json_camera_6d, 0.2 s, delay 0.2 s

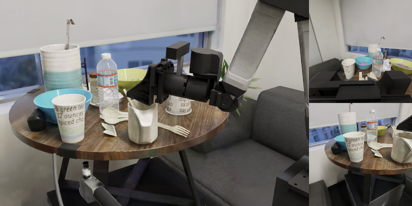R -51 -28 830, -91 -21 36, 42 -32 85, 46. Camera 405, 0 -93 -36
{"arm": {"position": [-0.051, -0.028, 0.830], "rotation": [0.062, -0.922, -0.382, 0.416, -0.324, 0.850], "gripper": 0.046}}

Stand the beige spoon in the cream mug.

{"arm": {"position": [-0.017, -0.026, 0.815], "rotation": [-0.023, -0.939, -0.344, 0.416, -0.322, 0.850], "gripper": 0.046}}
